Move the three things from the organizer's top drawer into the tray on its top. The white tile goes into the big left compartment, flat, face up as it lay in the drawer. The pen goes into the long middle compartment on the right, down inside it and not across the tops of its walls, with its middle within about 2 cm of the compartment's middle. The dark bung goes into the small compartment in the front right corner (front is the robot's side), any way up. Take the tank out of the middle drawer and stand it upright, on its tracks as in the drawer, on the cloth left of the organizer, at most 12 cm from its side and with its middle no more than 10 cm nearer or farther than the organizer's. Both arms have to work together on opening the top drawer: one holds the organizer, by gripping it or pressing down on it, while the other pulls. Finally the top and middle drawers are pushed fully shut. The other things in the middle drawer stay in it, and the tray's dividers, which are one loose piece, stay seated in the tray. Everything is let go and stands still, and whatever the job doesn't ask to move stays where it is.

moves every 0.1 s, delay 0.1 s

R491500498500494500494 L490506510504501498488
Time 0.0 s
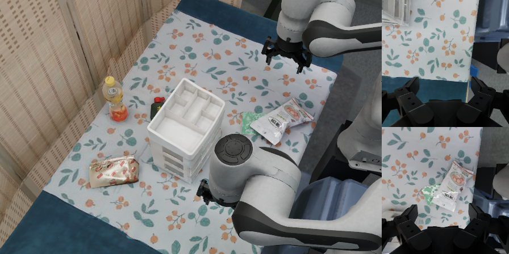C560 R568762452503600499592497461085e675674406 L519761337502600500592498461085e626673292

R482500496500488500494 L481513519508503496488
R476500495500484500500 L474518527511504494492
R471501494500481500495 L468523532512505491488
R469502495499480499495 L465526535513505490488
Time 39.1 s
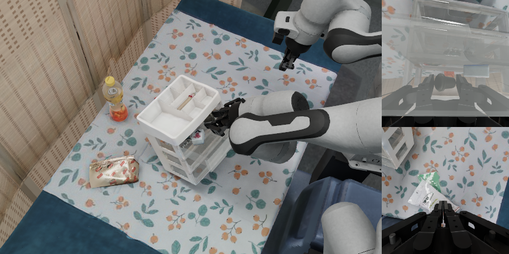C560 R569765455483599504524500597002e690682412 L511776414440573532450497413037e613673332

L481493517503495499490
L480492517503495499490
L481492517503496499490
L482493517503496499490
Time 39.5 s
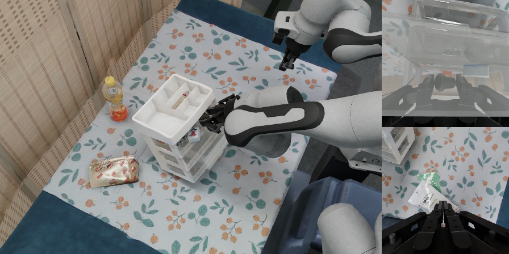C560 R569765455483599504524500597002e690682412 L507777416438573529455497411037e611673335

L483492516503496499490
L484492516503496498490
L484491516503496498490
L485491516503496498490
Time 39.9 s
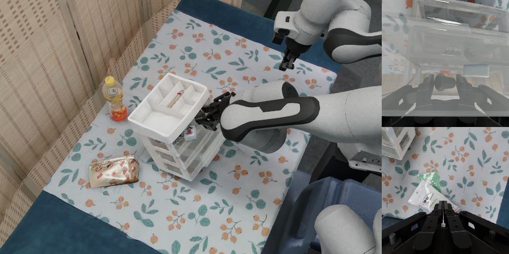C560 R569765455483599504524500597002e690682412 L504777418437573527458497409037e609674338

L485491515503496498490
L486491515503496498490
L488491514504497498490
L489491513504497498490
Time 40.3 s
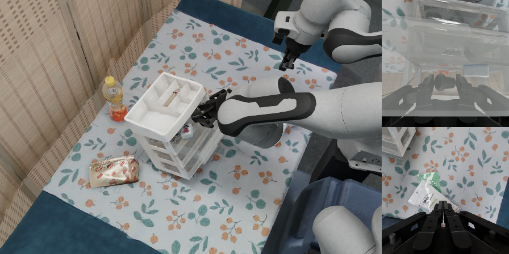C560 R569765455483599504524500597002e690682412 L501777419436573525460496408037e608675340

L490491512504497498490
L491491511503498498490
L492491510503498499490
L493491510503498499490
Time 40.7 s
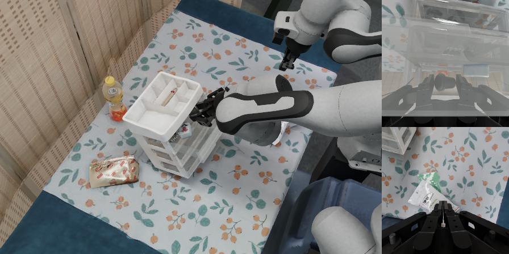C560 R569765455483599504524500597002e690682412 L500777420436573524462497408037e607675341

L494491509503499498490
L494491509503499498490
L494491508503499498490
L495491508503499499490
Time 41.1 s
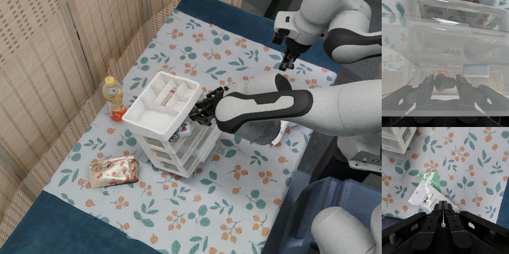C560 R569765455483599504524500597002e690682412 L499777421436573524463497407037e606675341

L497493506
L499496504
hold
hold
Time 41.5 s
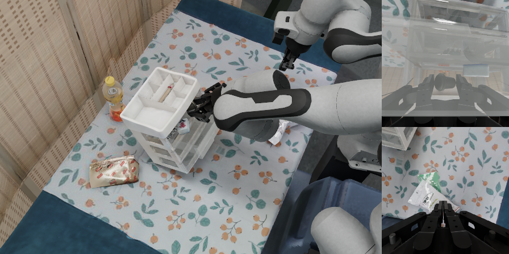C560 R569765455483599504524500597002e690682412 L498774423436573525464500407037e605675341

L501502499
hold
hold
hold
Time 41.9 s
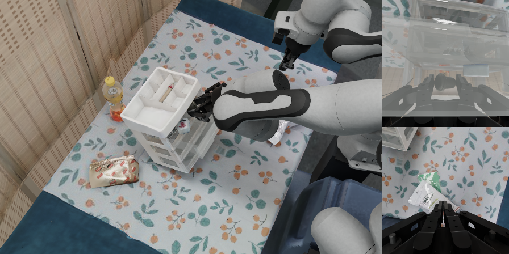C560 R569765455483599504524500597002e690682412 L498774423436573525463500407037e605675340

hold
L500501498
L500502498
L500503498
L499504498
L499505498
L499505499
L499505499
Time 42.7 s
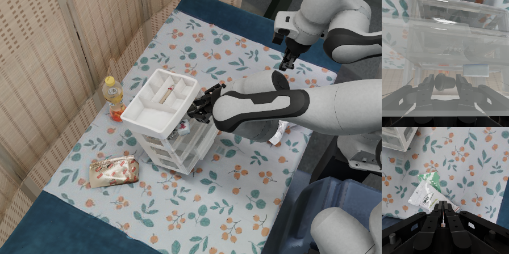C560 R569765455483599504524500597002e690682412 L498776422437573524463499407037e604675341

L499505500
L499503500
L499502501
L499501501
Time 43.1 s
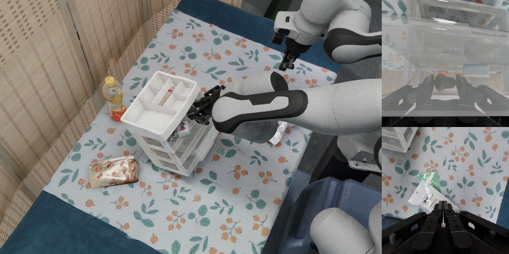C560 R569765455483599504524500597002e690682412 L498777422437574524464499407037e604675341

L500501500
L502502499
L503502498502501502490
L505503497502500503490
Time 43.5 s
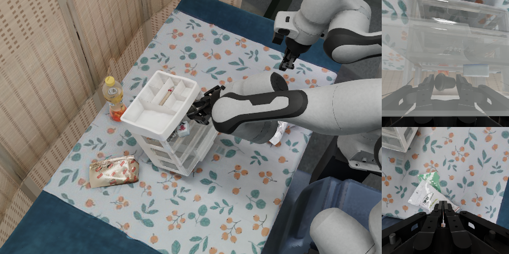C560 R569765455483599504524500597002e690682412 L498777422437574524463499407037e604675342

L507504495503500504490
L509505494503499504490
L511505492503499504490
L513506491503498505490
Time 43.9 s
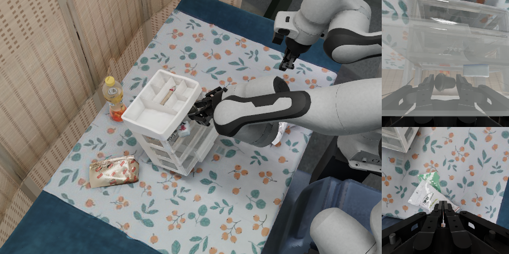C560 R569765455483599504524500597002e690682412 L499778422436572527462500408037e607677344

L514507490503498505490
L516508489504498505490
L517509488504498505490
L518510487504498505490
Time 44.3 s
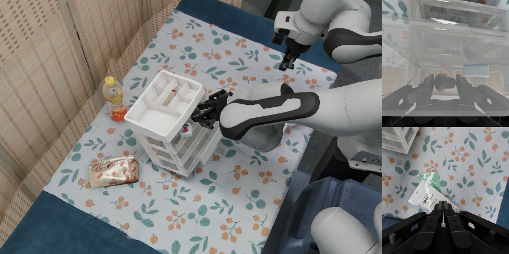C560 R569765455483599504524500597002e690682412 L501779421433568529461501408037e614681347

L518511486504498506490
L518512486504498506490
L518512485503498506490
L517513485503498506490
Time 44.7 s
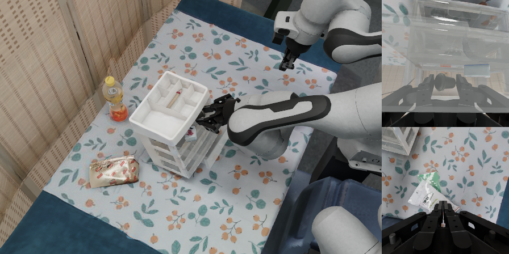C560 R569765455483599504524500597002e690682412 L505781419430564531461501408037e622687351

L517513485504497505490
L516514485504497505490
L515514485504497505490
L514513485504498505490
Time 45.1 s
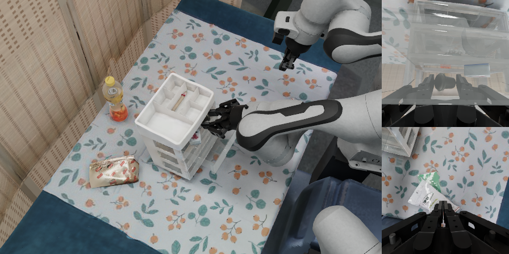C560 R569765455483599504524500597002e690682412 L509783418427560532461502408037e631694355

L513513485504498505490
L511512484504497505490
L509511484504497505490
L507508485503497504490
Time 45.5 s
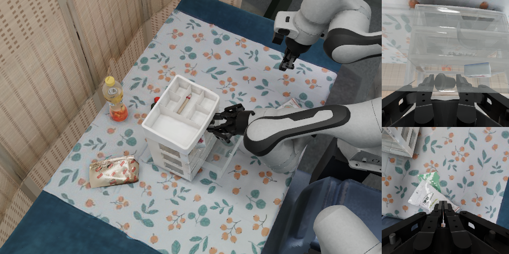C560 R569765455483599504524500597002e690682412 L512787417424556534460502408037e638702357

L505507485503497503490
L505507485503497503490
L503506486503496502490
L503506485503496502490
